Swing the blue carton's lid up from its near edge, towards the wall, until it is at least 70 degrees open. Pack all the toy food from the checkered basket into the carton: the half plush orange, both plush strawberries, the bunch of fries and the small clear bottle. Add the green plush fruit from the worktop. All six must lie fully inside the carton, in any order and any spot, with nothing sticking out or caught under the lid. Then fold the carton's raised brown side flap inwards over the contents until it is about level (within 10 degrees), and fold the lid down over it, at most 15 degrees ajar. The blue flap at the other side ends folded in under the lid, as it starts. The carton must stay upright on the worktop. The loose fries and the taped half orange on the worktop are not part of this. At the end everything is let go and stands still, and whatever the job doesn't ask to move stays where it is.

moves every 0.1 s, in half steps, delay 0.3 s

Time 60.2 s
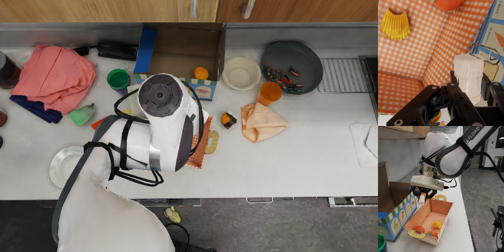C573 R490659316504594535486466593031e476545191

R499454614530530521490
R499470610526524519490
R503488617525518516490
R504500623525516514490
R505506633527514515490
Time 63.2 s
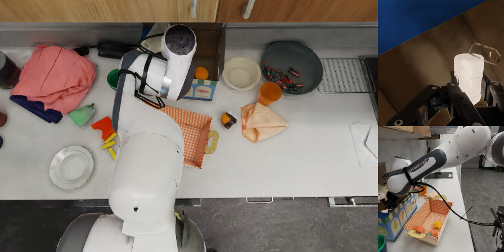C573 R483679368488590541561474575031e478593227

R465532505489506511490
R465532505491506511490
R465530505491506509490
R465530505491506509490
R469526507493504507490
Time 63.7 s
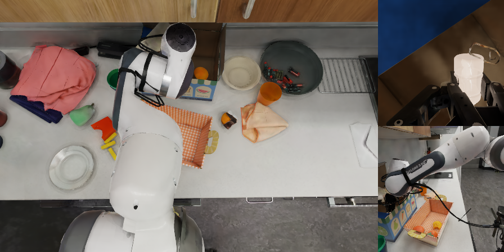C573 R480683367485592536568483572031e477596228

R471520509497500506490
R475518512
R475518510
R475516510
R475516510
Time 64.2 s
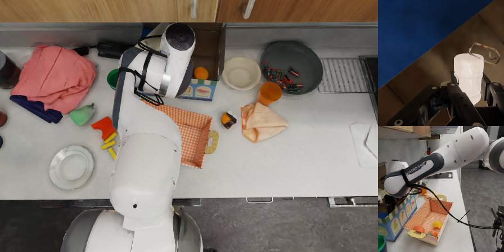C573 R479684366484593534571487569031e477598228

R479512512
R487502515
R496490516
R505482513
R507482507
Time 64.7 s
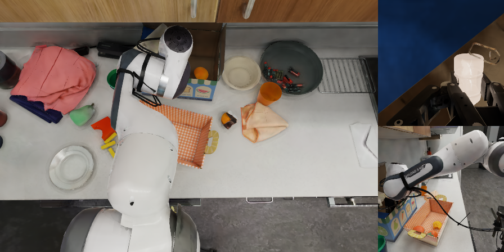C573 R475689366483593532571490569031e476600229

R506488503
R504496498
R502502496
R501504494
R500504496
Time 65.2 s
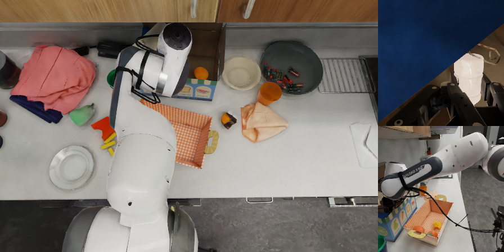C573 R476686368483593533570488570031e475603229

R498504496
R498502496
R496502496
R496500498
hold
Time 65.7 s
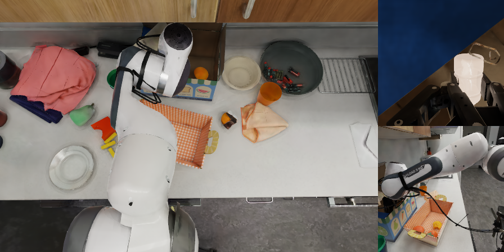C573 R476686368483593533570488570031e475603229

hold
hold
hold
hold
hold
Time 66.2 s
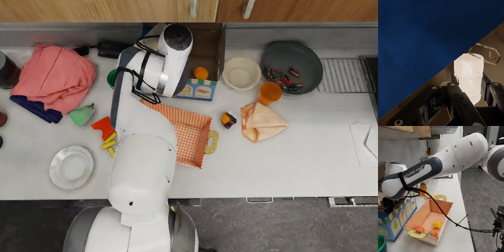C573 R476687368482593533570488570031e475603229

R502498498500500500514
R502498498500500500511
R502498498500500500511
hold
hold
hold
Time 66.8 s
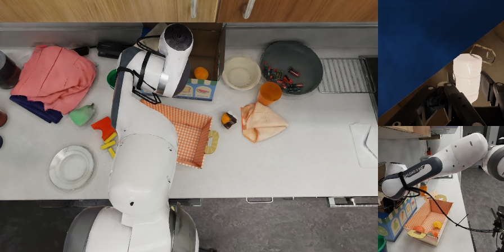C573 R476687368482593533570489570040e475603229

hold
hold
hold
hold
hold
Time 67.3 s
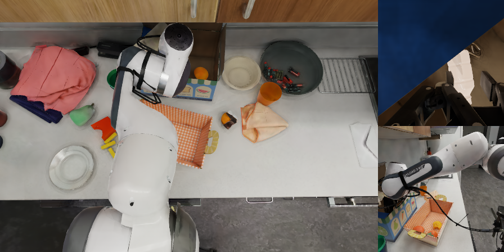C573 R476686367482593533570489570042e475602229

R500500500
R500498500
R504482496
R507464491
R518446502512502497500
R525436510523504494500
R530434521535506493500
R532438525541508494500
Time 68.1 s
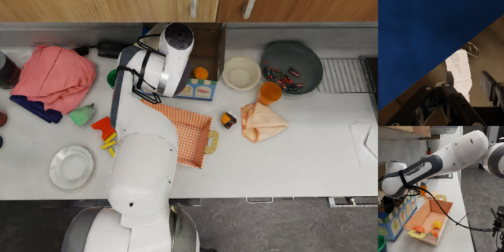C573 R477684368482592534570487570042e476600229

R530438523545510494500
R528436519545514496500
R524420502540518502500
R521404486535522509500
R513392447516522518500
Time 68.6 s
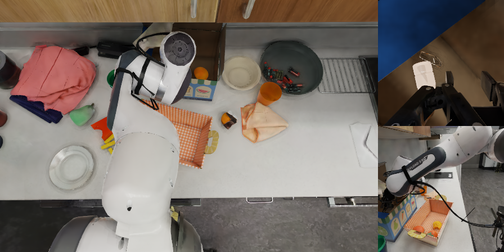C573 R483671375489580559573466560042e477589226

R506388414502522522500
R498408393488516523529
R493430383480514520529
R488454378474512522527
R491478405478510518513
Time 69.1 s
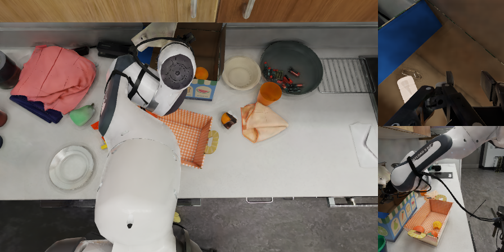C573 R486654372493568573582462543043e479576220

R493494409476508516500
R495504409474508516500
R493510403470506517500
R497504423477506514500
R495506423473506513500
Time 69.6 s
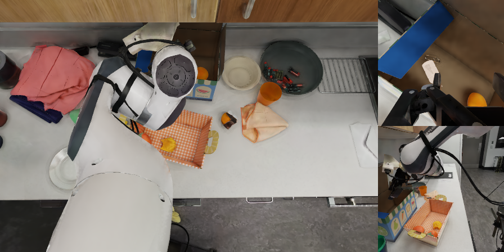C573 R483645354489575565586474544071e477558207

R492512419470506515500
R488520414466504515500
R486526414462502514500
R486530414460502516500
R491526429465502513500
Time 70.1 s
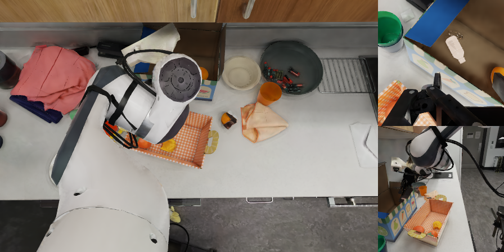C573 R480649338483584552587487548071e476551199

R493530431463502512500
R493534431459500512500
R497526445465500509500
R499528448461500508500
R497530447457498508500
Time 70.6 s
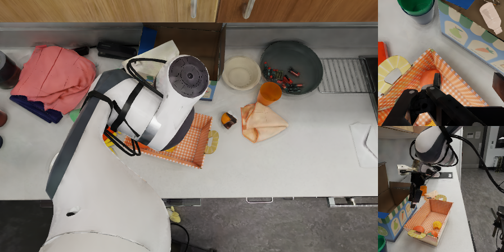C573 R474657321472592529585510552071e476548196

R503520468467500505500
R502522478465498505500
R504526484463498505500
R505528490465498505500
R508528497468498503500
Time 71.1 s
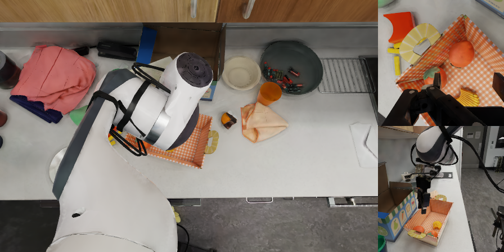C573 R470662308465593509581525553071e477549196

R512526501470498501500
R512524503470498499500
R513520507474500499500
R515516509478500498500
R517516510478500496500
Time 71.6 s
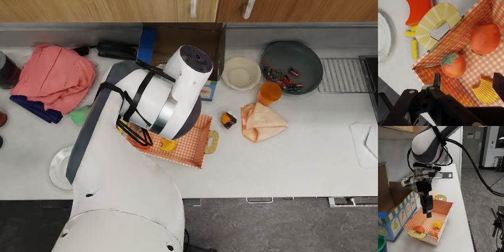C573 R467665301460591490576539552071e478552200

R517514510478500496500
R515514509478500494500
R517514514482502494500
R518514518487502493500
R518512520491504493500
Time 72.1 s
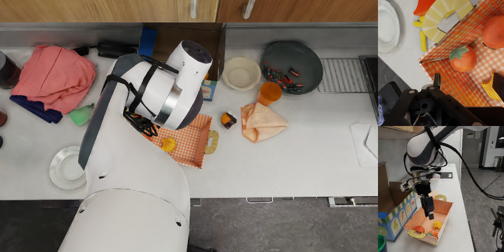C573 R465667298458588477572548550071e479556204

R520508520491504491500
R520506520493504491500
R520506520493504491500
R520506520493504491500
R516504524495504493500
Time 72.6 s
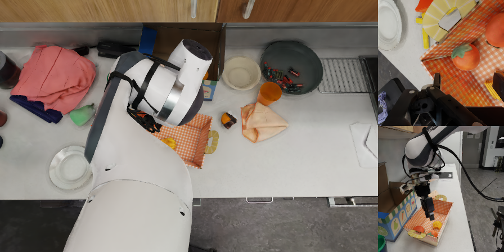C573 R465668297457587475572550549071e480558206

R512500525499504494500
R510494525
R506488517
R503488508
R502490500
